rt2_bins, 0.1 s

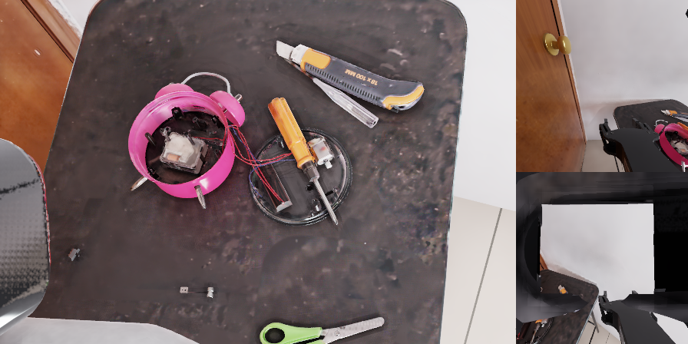R 428 -329 186, 78 21 -58, 27 -96 1, 66. L 427 320 179, 78 -22 -58, -26 -96 2, 66. Camera 1 -200 847, 37 22 -90, 8 -98 -20

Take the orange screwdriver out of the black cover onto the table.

0 125 137 125 127 134 129 0 124 120 126 130 127 117 0
